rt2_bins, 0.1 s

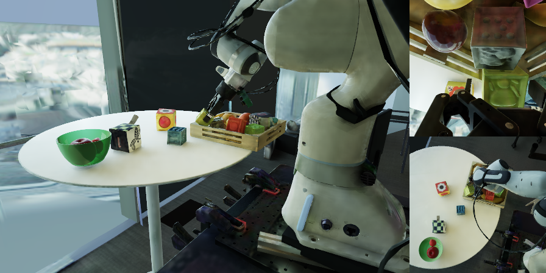R 531 -327 75, 52 31 -80, -58 81 -7, 82. Camera -82 476 325, 58 -75 -31, -79 -61 0

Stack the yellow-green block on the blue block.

0 128 128 128 128 128 128 134
